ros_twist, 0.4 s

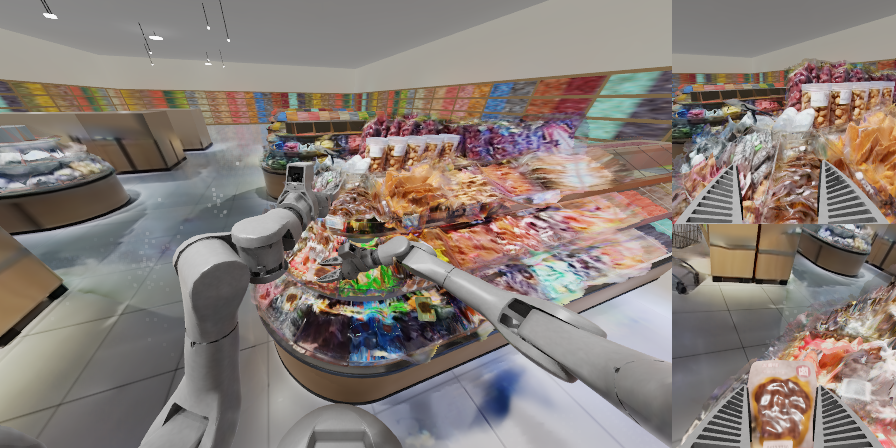R 589 75 967, 25 79 -56, 96 -14 22, 64. L 590 56 1337, 97 -23 -10, -23 -97 0, 78. Base. Camera 53 25 1551, 84 -1 -55, -1 -100 1

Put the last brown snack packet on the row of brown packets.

right_twist: {linear: {x: 0.003, y: -0.005, z: 0.031}, angular: {x: 0.04, y: 0.00, z: -0.06}}
right_gripper: {position: 0.062}
left_twist: {linear: {x: 0.000, y: 0.000, z: 0.000}, angular: {x: 0.00, y: 0.00, z: 0.00}}
left_gripper: {position: 0.080}
cmd_vel: {linear: {x: 0.000, y: 0.000}, angular: {z: 0.000}}
